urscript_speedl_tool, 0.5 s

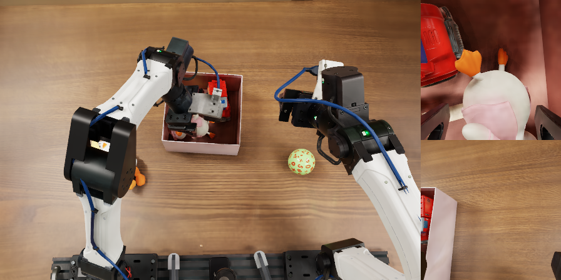R 202 697 315, -13 77 63, 98 19 -2, 94. L -36 843 322, 34 92 -17, -21 -10 -97, 65. Camera 896, 0 95 31, 100 0 0

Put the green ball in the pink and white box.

speedl(in_tool([0.000, 0.000, 0.000, 0.00, 0.00, 0.00]), a=5) # right
rq_move(0) # right
speedl(in_tool([0.027, 0.018, -0.088, 0.06, -0.02, -0.09]), a=5) # left
rq_move(78) # left
